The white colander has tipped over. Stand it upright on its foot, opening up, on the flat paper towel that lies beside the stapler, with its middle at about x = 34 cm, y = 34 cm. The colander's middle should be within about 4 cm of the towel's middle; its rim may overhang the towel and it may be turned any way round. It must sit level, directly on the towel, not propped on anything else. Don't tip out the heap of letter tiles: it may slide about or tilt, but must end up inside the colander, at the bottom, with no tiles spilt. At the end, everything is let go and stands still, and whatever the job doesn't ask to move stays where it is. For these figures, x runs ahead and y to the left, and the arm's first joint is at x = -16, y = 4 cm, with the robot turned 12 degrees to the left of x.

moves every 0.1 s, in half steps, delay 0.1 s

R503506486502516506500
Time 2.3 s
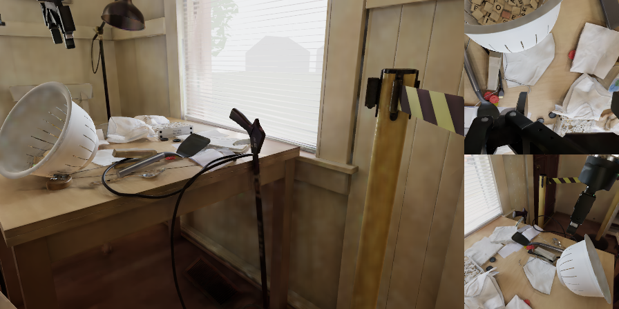C516 R387496478500597525430482569088e354402351

R507510472504530511500
R509516460506544515500
R513518450508552516500
R513516444510554515500
R512514440510556515500
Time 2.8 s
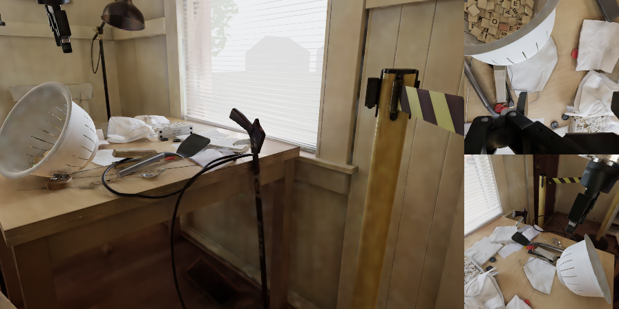C516 R388498475497597526446477581088e353402350

R512512440510556515500
R512512440510558515500
R513514442510558515500
R513514444510558515500
R514516446512558515500
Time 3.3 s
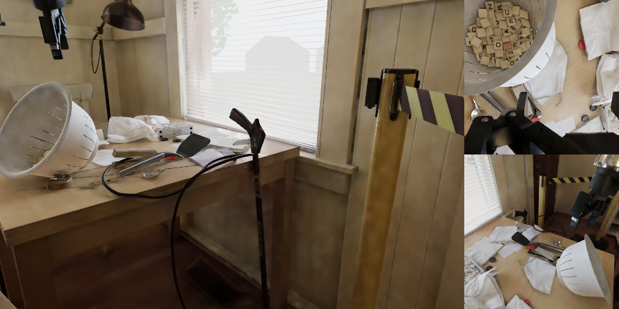C516 R390502468496595530478470593088e348404343

R512516446512558515500
R513516448510558515500
R511516449510558515500
R512516451509558514500
R510518453509558514500
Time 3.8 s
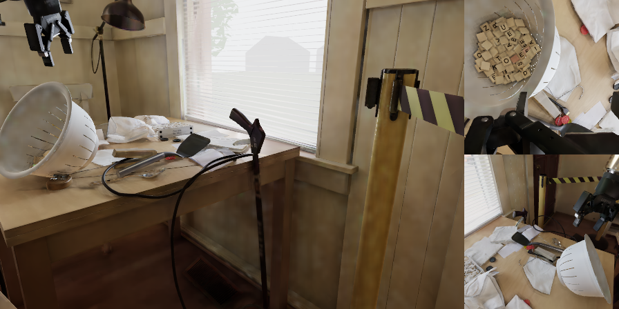C516 R392505461496593536513465593088e344406338

R510518453509558514500
R511518455509556514500
R510512464507542508500
R509510467507540508500
R509510471507538508500
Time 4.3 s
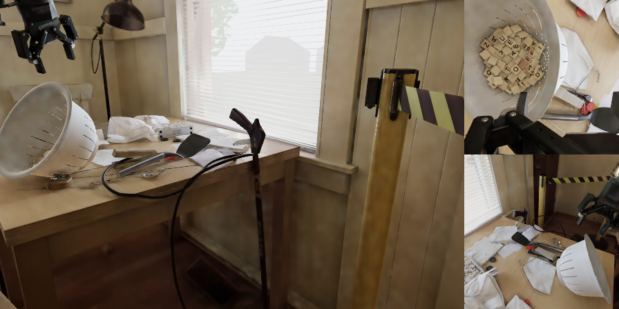C516 R393509455498592540543465583088e339408334

R509510471507538508500
R508508476506528504500e456522484
R508506476506528504500e455522487
R510506475504530505500
R512508474505534507500
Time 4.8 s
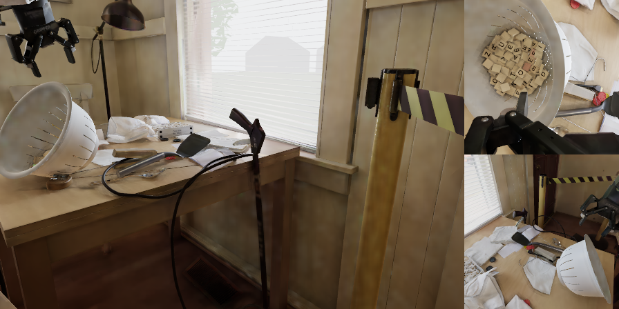C516 R393511453500591542559466573088e335410332

R511508477504530505500
R509504479505522502500
R507502485504514500500
R506498487504510499500
R507498489504508499500
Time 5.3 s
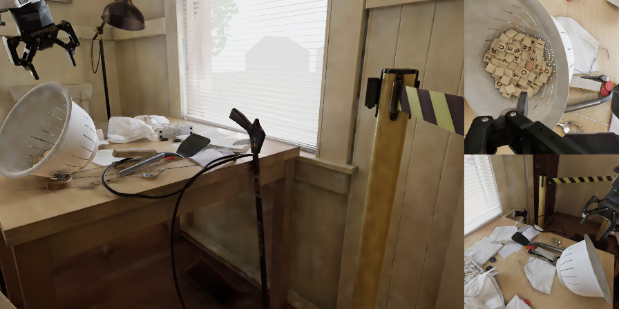C516 R394512451502590543568468566088e332411331

R505498490503508497500
R505498492501506497500
R504498492
R503498497
hold
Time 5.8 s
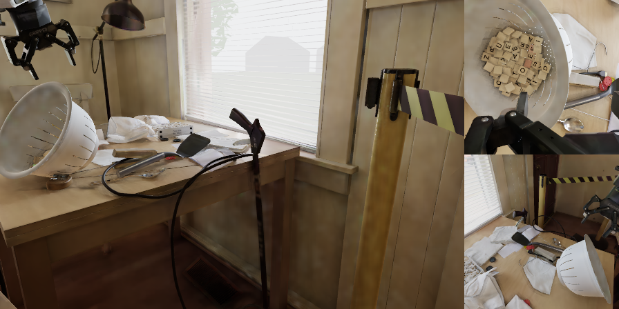C516 R395512450504590544570466563088e330413330

hold
hold
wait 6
R497526514499498503491
R497550527499496503491
R498572539499494503480
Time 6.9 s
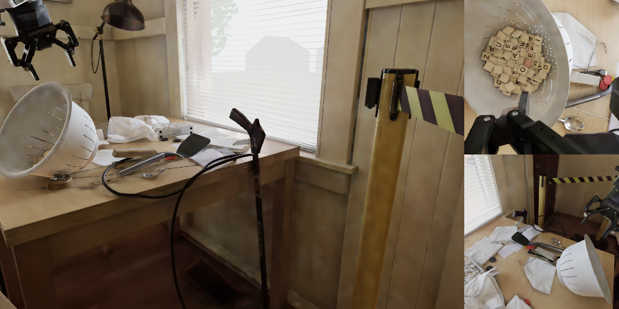C516 R395513450504590544570466563083e331412331

R498586548497492503487
R498580548497492503477
R500568545498494501487
R501548538500496500477
R500532530500496500487
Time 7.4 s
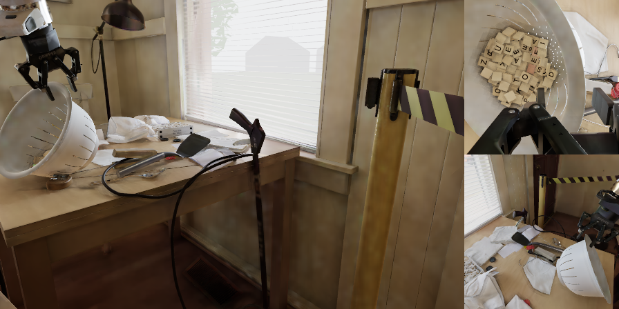C516 R394525455502591542570469564054e343405344

R501516521502496499460
R502506516503496497460
R502500512503496497460
R501498508503496497466
R500498506503496497477
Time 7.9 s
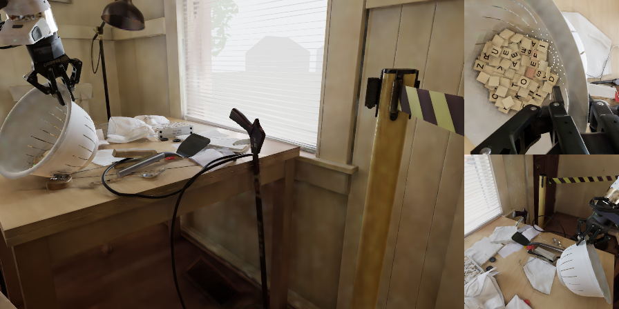C516 R395528457502591542570469564019e348403351

R496504501502496499485
R498502501502496499485
R498502501500498500485e498500505
Re495500504
hold
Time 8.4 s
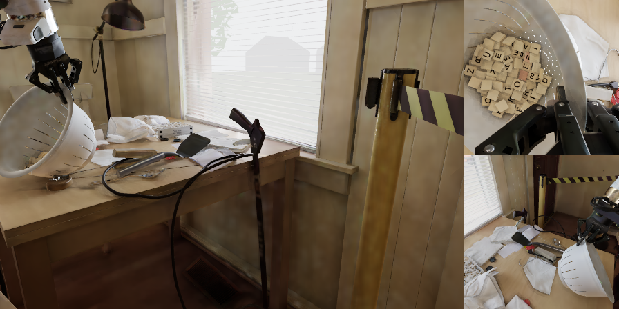C516 R395528458501590543569468565015e349403351

hold
hold
hold
hold
R501488497
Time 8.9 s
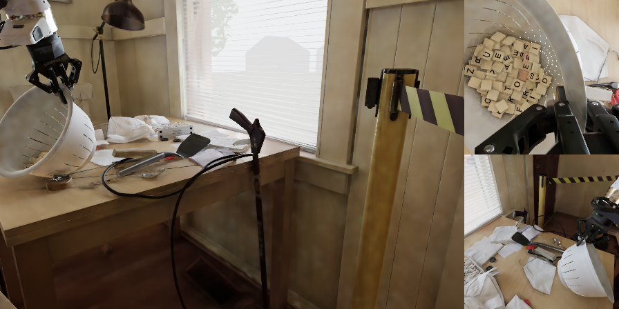C516 R394528458502590543569468565015e348403351

R501474497
R504448500493504505490
R508422505486508507490
R518420515477514513490
R530424523472520517490
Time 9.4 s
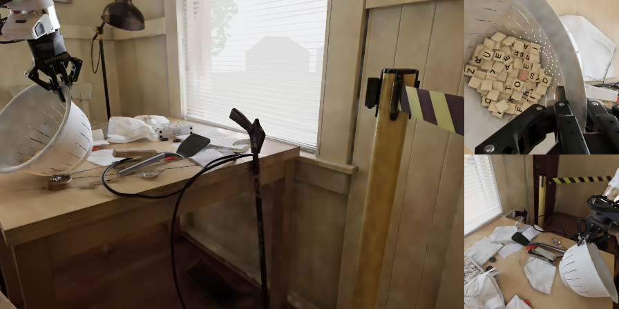C516 R394526458498593537570475566015e346403352

R538448527466524519490
R543472531462526523490
R548494542459526528490
R552506553460524530490
R560516569461524534490
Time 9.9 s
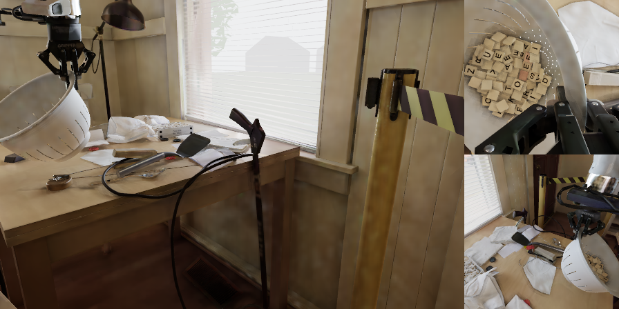C516 R398521461489598517580499560015e349403360

R568522579460524536490
R573526586461526538490
R576528589461526538490
R577530587461526538490
R577534582461524538490
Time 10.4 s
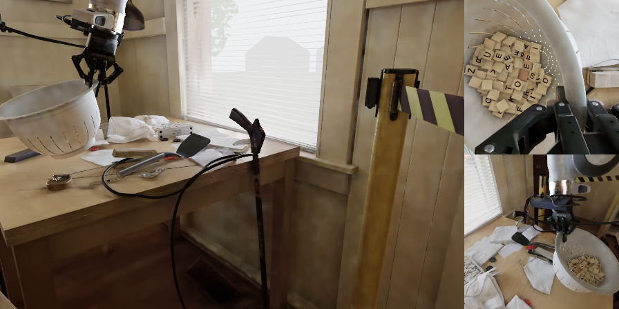C516 R406526472469595497584529546015e379407379

R577534576461524538490
R576536572461524538490
R572530567461522538490
R569522564460522536490
R565516561463522533490
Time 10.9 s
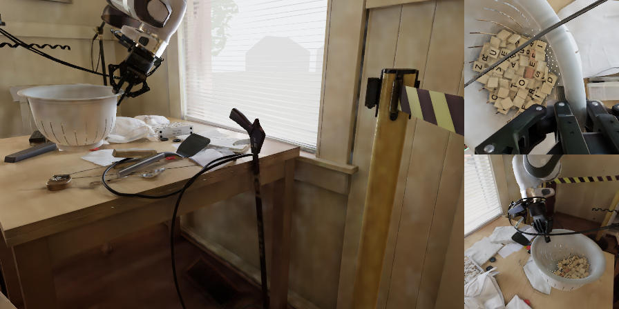C516 R416533485443581486577558527015e407427396

R562514558466522530490
R556508554473520521490
R549504552480520514490
R542494549489522500490
R533484543495522491490
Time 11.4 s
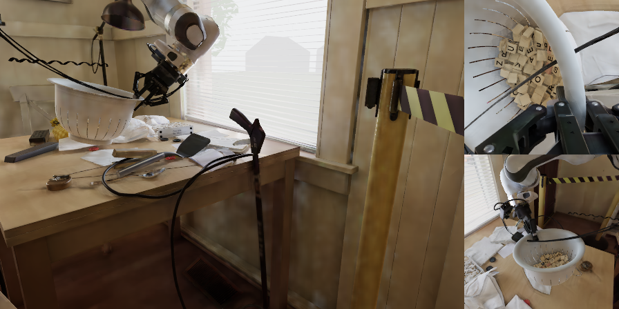C516 R426538495429569484568573510015e418450407

R524476531497518486490
R519480523502516476490
R512488515503516469490
R504494500501512470490
R497498482498510473490
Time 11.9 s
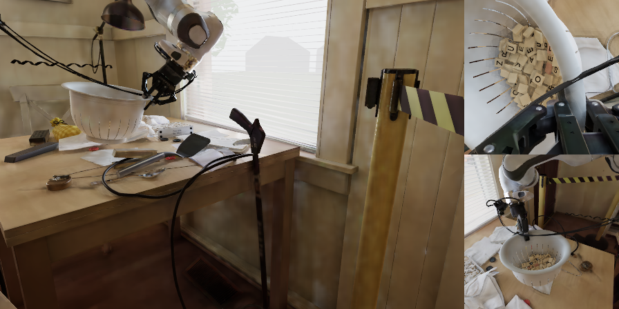C516 R430538504433574495574567507015e418452408

R497500469495508476490
R500506466494508479490
R502506465495506481490
R503502467496506482490
R505496468494504485490
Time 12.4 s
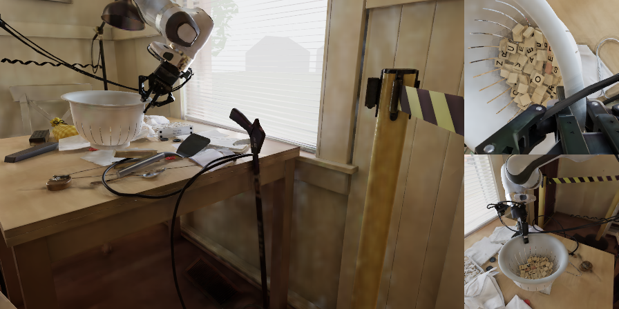C516 R429541505440580499580560506015e416445406

R506488470493504488490
R507484472494502489490
R510484475494502489490
R508484476495502491490
R508484480495502491490
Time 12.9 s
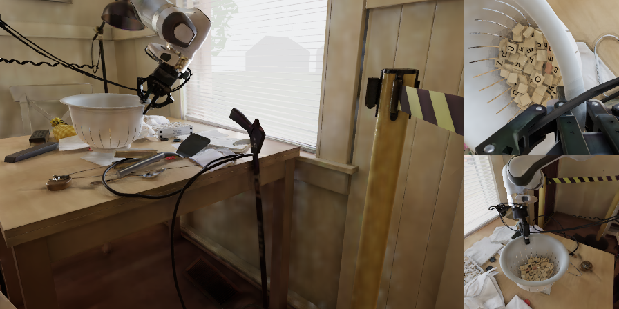C516 R429542503442581499581558505015e415442405

R503484486495502493490
R498488494
R496494500
R497500503
R500504504
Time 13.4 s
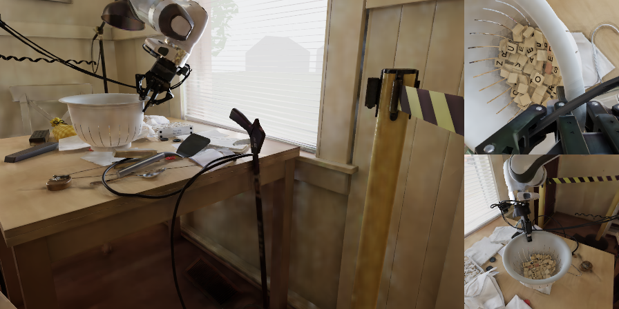C516 R430540500445584498584555503015e412438404

R501506504
R504504505
R502504506
R500502506
R500502506
R500502506
R500502506
R500502506
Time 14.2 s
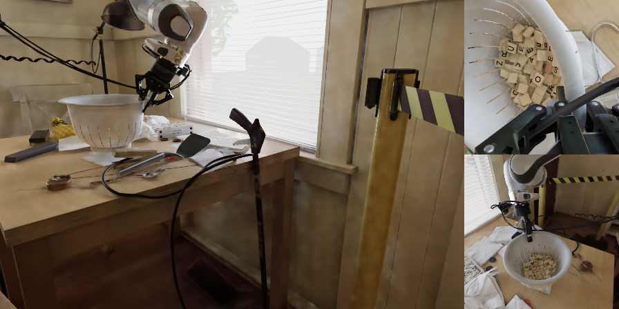C516 R430540500445584497584555503015e412438404

R500500506
R502498506
R501498504
hold
hold
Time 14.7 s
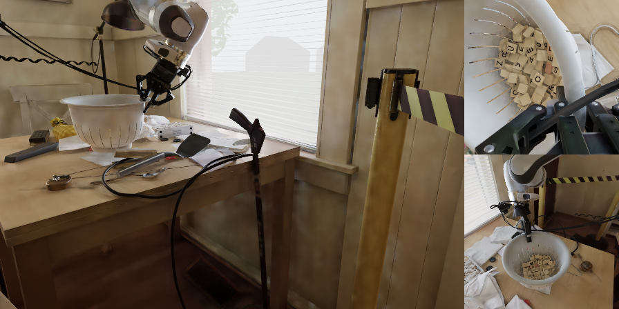C516 R430540501445584498584555503015e413439405

hold
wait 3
R499512496
R499524496
R499536496
R501542497
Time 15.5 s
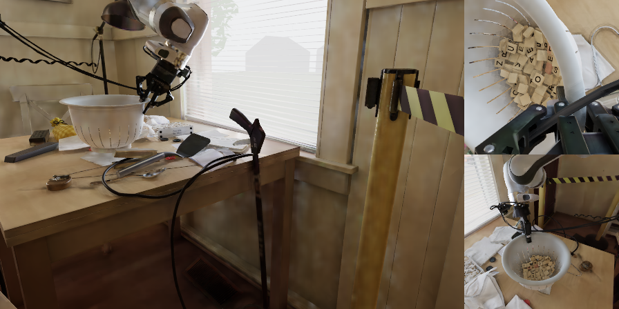C516 R429542501444583498583556503015e413440405

R504542500
R507538502
R507528502
R509518501
R508512499502498495540
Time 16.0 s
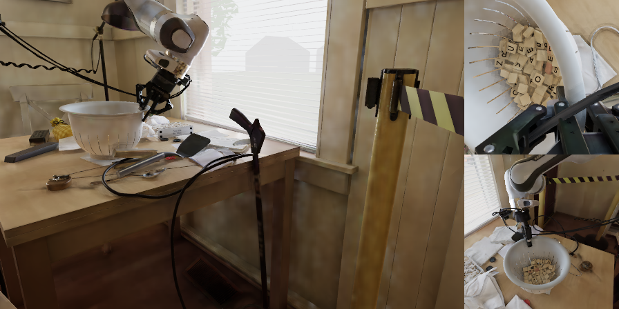C516 R429547501443582498582557502015e414443406

R508512499502498495540
R508512499502498495540
R512512498502498495540
R518500497500500496540
R526486497500500496540
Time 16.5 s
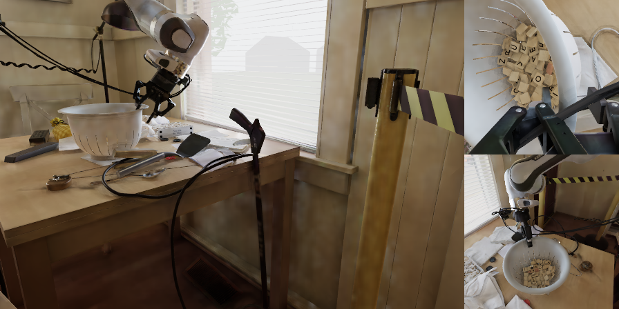C516 R429547501443582498582557503050e414443406

R535462498500500496534
R538438494499498496524
R537414491497498497514
R534398487497498497505
R525404486
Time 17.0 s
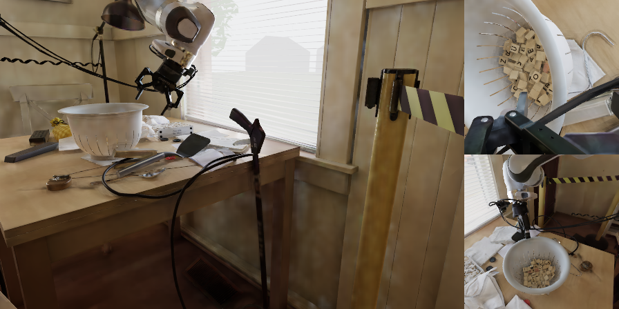C516 R434538503444583500583556504088e414442405

R516414486
R507448485494500500500
R501474485492502501500
R499494485492502501500
R497502486492504501500
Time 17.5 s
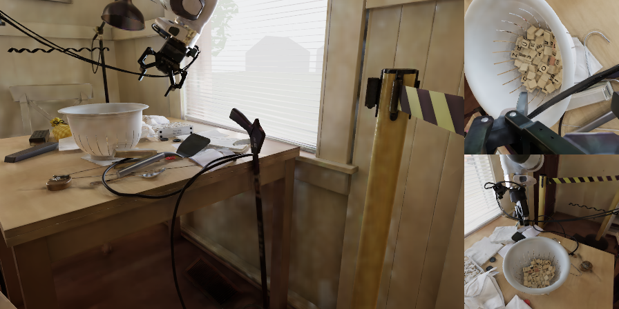C516 R438525503445583500583555506088e413439404

R498504488494504500500
R498504488494504500500
R497502491494502500500
R495502493
R495502498
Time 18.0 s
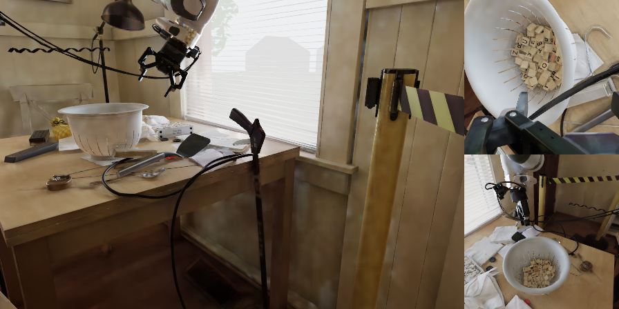C516 R438526501444583499583556504088e413439404

hold
hold
hold
hold
hold
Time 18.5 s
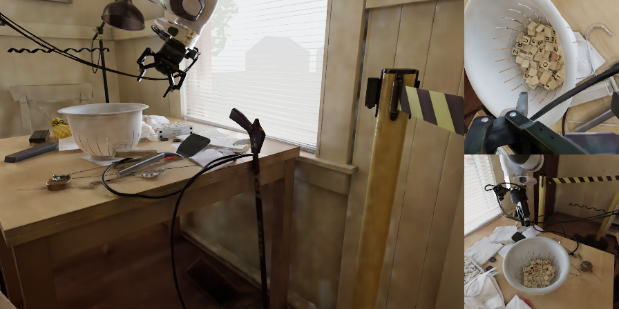C516 R437526501444583498583556503088e413439405

hold
hold
hold
hold
hold
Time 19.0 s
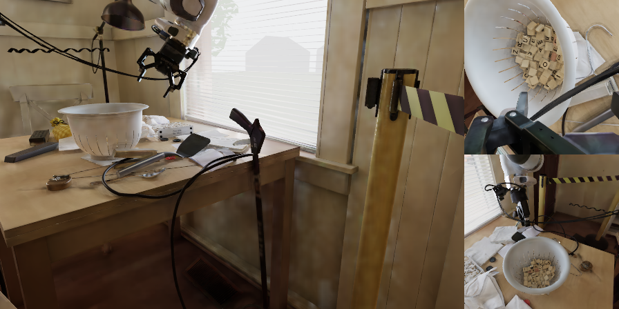C516 R437526501444583498583556503088e413439405

hold
hold
hold
hold
hold
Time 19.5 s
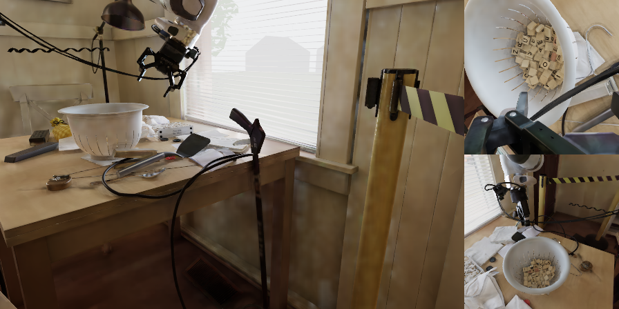C516 R437526501445583498583555503088e413439405

done
